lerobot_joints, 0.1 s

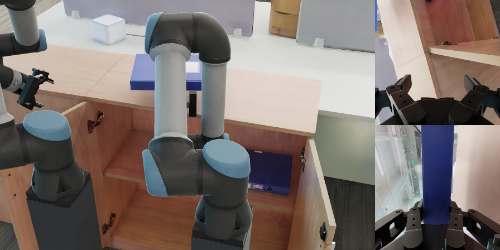R joints -162 -32 123 -272 -91 90, 527 60 518, 95 30 0, 0 0 -100, 35. L joints -143 -69 115 10 -232 -44, 372 503 488, 72 -23 -65, -60 26 -75, 85. Camera -902 -421 1336, 80 24 -55, 29 -96 0
{"right_j1.pos": -161.7, "right_j2.pos": -31.6, "right_j3.pos": 123.2, "right_j4.pos": -271.6, "right_j5.pos": -90.9, "right_j6.pos": 90.1, "right_grip.pos": 41, "left_j1.pos": -143.5, "left_j2.pos": -69.0, "left_j3.pos": 114.9, "left_j4.pos": 10.5, "left_j5.pos": -232.1, "left_j6.pos": -43.6, "left_grip.pos": 99}

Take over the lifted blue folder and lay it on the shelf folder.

{"right_j1.pos": -161.7, "right_j2.pos": -31.6, "right_j3.pos": 123.2, "right_j4.pos": -271.6, "right_j5.pos": -90.9, "right_j6.pos": 90.1, "right_grip.pos": 0, "left_j1.pos": -138.9, "left_j2.pos": -68.0, "left_j3.pos": 111.4, "left_j4.pos": 18.9, "left_j5.pos": -230.8, "left_j6.pos": -38.4, "left_grip.pos": 100}
